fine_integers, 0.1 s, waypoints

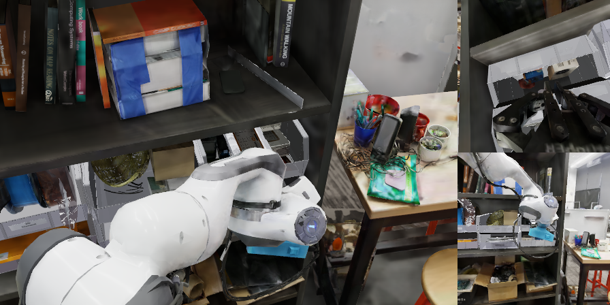R 613 -28 131, 58 52 -62, -48 84 25, 13. Camera -135 -309 1013, 67 33 -67, 44 -90 0
61269,-2806,13056,-4545,22631,5617,1305

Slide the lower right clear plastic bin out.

63531,-484,10872,-7367,22260,3753,1282
